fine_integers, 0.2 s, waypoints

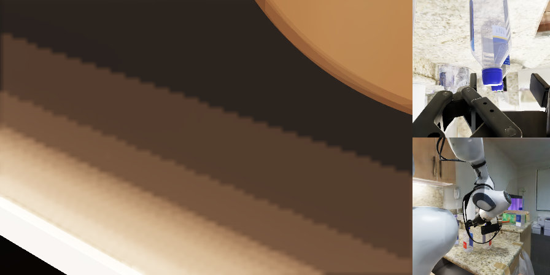R 439 189 185, 15 82 -55, -98 20 3, 66. Camera -23 871 741, 40 -67 -63, -86 -51 0
43943,18855,18461,-14152,17761,8020,6575

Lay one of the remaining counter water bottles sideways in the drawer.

44949,18990,19491,-14405,17156,7981,6606
